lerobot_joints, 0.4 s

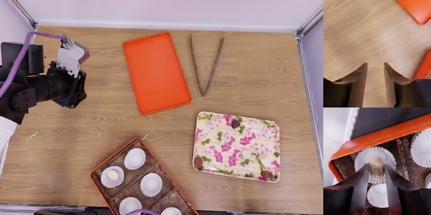R joints 89 93 58 -30 -9 -21, -16 36 51, -16 41 -90, 92 39 1, 28. L joints -6 94 88 -52 12 20, 381 244 197, 50 -28 -82, -49 -87 -1, 29. Camera 171 3 752, 29 1 -96, 3 -100 0
{"right_j1.pos": 89.4, "right_j2.pos": 93.3, "right_j3.pos": 58.0, "right_j4.pos": -30.2, "right_j5.pos": -9.4, "right_j6.pos": -21.1, "right_grip.pos": 32, "left_j1.pos": -6.0, "left_j2.pos": 93.7, "left_j3.pos": 88.2, "left_j4.pos": -52.4, "left_j5.pos": 12.4, "left_j6.pos": 20.2, "left_grip.pos": 34}

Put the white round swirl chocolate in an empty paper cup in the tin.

{"right_j1.pos": 89.8, "right_j2.pos": 94.9, "right_j3.pos": 57.8, "right_j4.pos": -29.7, "right_j5.pos": -9.0, "right_j6.pos": -20.3, "right_grip.pos": 49, "left_j1.pos": -6.0, "left_j2.pos": 93.7, "left_j3.pos": 88.2, "left_j4.pos": -52.4, "left_j5.pos": 12.4, "left_j6.pos": 20.2, "left_grip.pos": 32}
